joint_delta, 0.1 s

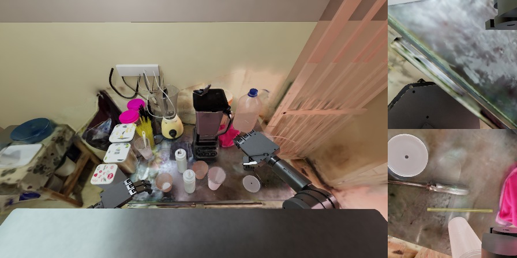R joints -125 111 -151 147 -42 -53 142, 368 -246 285, 8 -21 -97, -99 6 -9, 95, tips -60 -41 149, -88 -147 147, -64 -168 144, -6 -90 64. L joints -49 -55 -87 93 -148 -49 -44, 224 298 68, -22 -14 -97, 91 -38 -15, 116, tips -60 53 145, -88 181 129, -68 211 123, -11 105 32. Torso joints 399. Base. Head 0 49. Camera 60 1 818, 66 0 -75, 0 -100 0

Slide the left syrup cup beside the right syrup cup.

R500500500500500500500502t500499500i500501500m500501500r500500500 L465472521425505464533502t500500500i500500500m500499500r500500500 B500500500
